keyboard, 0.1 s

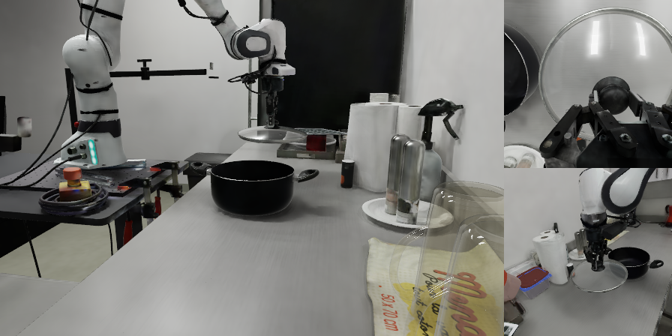R 71 186 1380, 0 100 4, 18 -4 98, 47. Camera 388, 0 24 97, 100 0 0

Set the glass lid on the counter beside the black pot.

> d2 f12 w7 x40
